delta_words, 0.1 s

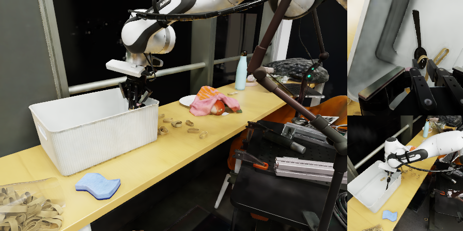R -155 303 825, -16 99 -3, -89 -13 44, 22. Camera 430, 0 38 93, 100 0 0

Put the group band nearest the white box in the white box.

R left 19 down 57 near 5 tipnear 1 ccw 1 close 22
